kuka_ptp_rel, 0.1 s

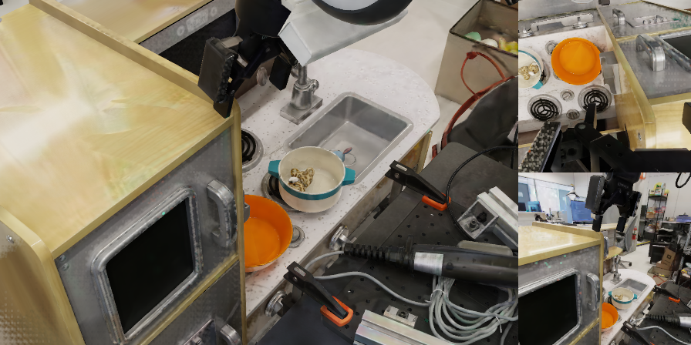R joints 5 -21 14 -150 7 141 18, 429 145 531, 18 7 -98, 7 99 9, 82. Camera 34 556 991, 48 -51 -71, -73 -68 0

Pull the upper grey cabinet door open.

PTP_REL {A1 0.26, A2 0.38, A3 1.35, A4 -1.41, A5 -0.59, A6 2.38, A7 0.92}
GRIP(66.0)
